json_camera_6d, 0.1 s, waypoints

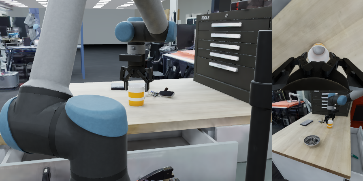R 2 -5 1176, 0 98 22, -94 -7 34, 85. Camera 321, 0 -98 -22
{"arm": {"position": [0.002, -0.005, 1.176], "rotation": [-0.350, 0.207, -0.914, -0.937, -0.073, 0.342], "gripper": 0.085}}

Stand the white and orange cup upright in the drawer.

{"arm": {"position": [0.002, -0.003, 1.175], "rotation": [-0.346, 0.207, -0.915, -0.938, -0.071, 0.339], "gripper": 0.045}}
